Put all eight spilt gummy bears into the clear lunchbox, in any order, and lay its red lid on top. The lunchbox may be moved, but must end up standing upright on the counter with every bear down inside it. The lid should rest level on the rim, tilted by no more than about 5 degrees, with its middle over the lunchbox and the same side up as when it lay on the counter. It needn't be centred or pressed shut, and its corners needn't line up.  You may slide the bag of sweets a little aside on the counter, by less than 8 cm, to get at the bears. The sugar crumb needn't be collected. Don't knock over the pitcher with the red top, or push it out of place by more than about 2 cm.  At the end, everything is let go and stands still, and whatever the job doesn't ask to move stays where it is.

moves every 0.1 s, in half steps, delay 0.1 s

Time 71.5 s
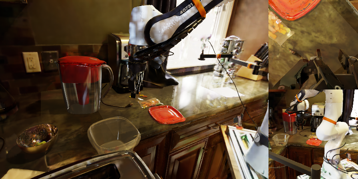C522 R504570406497600506466504406040e609455367

R519510586496504507500
R518512588496504507500
R517516589496504507500
R514518590496504507500
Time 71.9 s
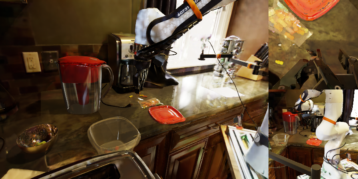C522 R508570418495600506462504408040e610455369

R511522593496504507500
R510526594496504507500
R508526597499504507500
R505526598499504507500
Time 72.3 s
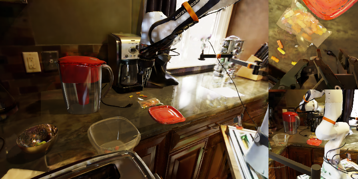C522 R513572431493600506458503409040e610456371

R503526599499504507500
R502528601498502506500
R501532602498502506500
R500538604498504506500
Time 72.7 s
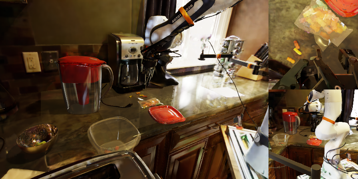C522 R518575446492599507454502411040e607457375

R493532577498502506500
R491536570
R487536562499500504500
R489536561
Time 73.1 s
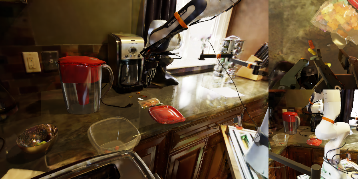C522 R521578456491599507451502413040e604459379

R486532551
R485534543499498504500
R483534533501498506500
R484534528501498506500
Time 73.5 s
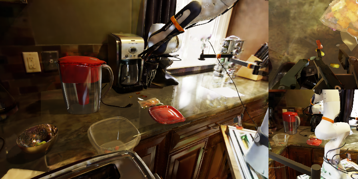C522 R522582461491599507450502414040e601461382

R485532527499496504500
R487532525
R487530525
R485528527
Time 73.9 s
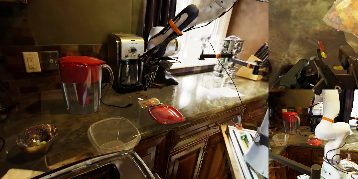C522 R522586463490599507449502414040e599462383

R484528526499498504500
R484522523
R483518520
R483514517499496504500
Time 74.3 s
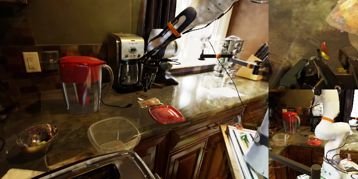C522 R522588464490599507449502414040e598463384

R483510517499496504500
R483510517499496504500
R486510514
R490508509
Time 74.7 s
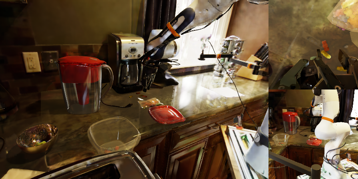C522 R521589465489599507450501414040e597464385

R492506504
R496502499
R497498497
R500496497
